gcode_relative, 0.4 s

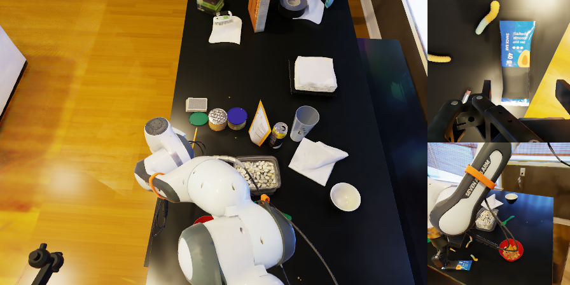R 535 415 83, -1 0 -100, -55 84 0, 74. Camera 183 132 1138, 44 13 -89, 29 -96 0

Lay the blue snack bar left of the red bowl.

G91 G1 X-2.3 Y-2.5 Z-32.6 A-0.1 B-0.1 C-0.1 S74.5
